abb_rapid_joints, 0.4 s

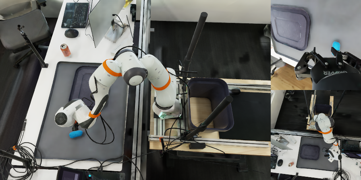R joints -2 29 26 -108 -37 125 34, 588 172 119, 5 -30 -95, -20 93 -30, 69. Camera 152 607 1468, 3 -46 -89, -100 -7 0
MoveAbsJ [-1.7,28.6,25.8,-108.2,-37.1,125.0,34.4], vmax, fine, tool0;
g_MoveTo 68.9;

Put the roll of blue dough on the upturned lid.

MoveAbsJ [-7.4,34.2,32.9,-103.0,-24.4,131.0,20.7], vmax, fine, tool0;
g_MoveTo 75.2;
